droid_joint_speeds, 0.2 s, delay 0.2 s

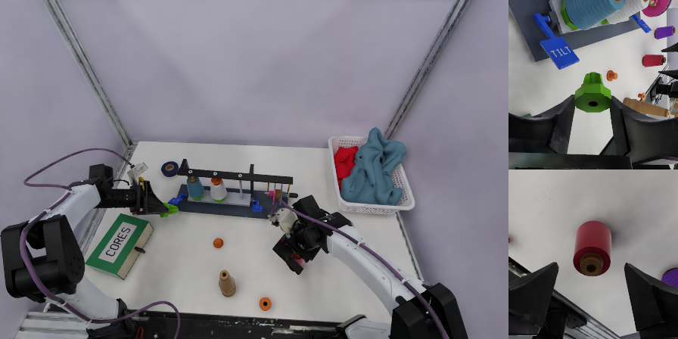R joints 27 78 53 -48 -10 -24, 222 -184 80, 18 27 -95, 79 -61 -2, 91. L joints 17 97 66 -42 56 15, 340 268 122, 39 -75 -54, -29 -66 70, 47. Camera -73 -54 849, 63 3 -77, 5 -100 0

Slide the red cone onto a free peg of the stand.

[0.02, 0.07, -0.07, 0.13, 0.00, 0.01, 0.00, 0.00, 0.00, 0.00, 0.00, 0.00, 0.00, 0.96]
